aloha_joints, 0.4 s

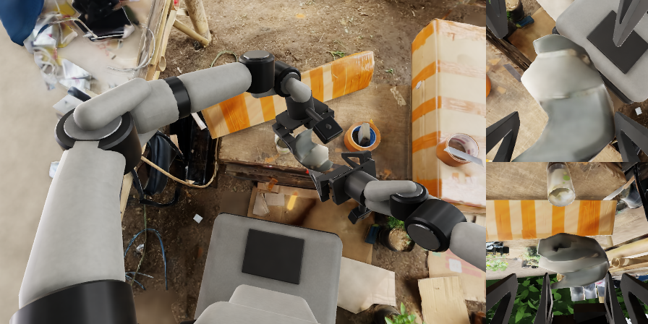R joints -70 69 -104 -124 -108 -2 -12, 333 -83 300, 51 51 -70, -62 78 12, 89. L joints -69 24 -79 -77 15 -10 -75, 386 -25 292, -43 -29 -85, -67 73 9, 81. Camera 162 28 919, 23 14 -96, 19 -98 -10
[-1.196, 0.415, -1.379, -1.348, 0.265, -0.169, -1.307, 0.89, -1.223, 1.204, -1.807, -2.172, -1.891, -0.040, -0.210, 0.99]

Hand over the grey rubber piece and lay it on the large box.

[-1.194, 0.410, -1.377, -1.344, 0.257, -0.173, -1.318, 0.44, -1.223, 1.197, -1.806, -2.172, -1.897, -0.036, -0.214, 1.00]
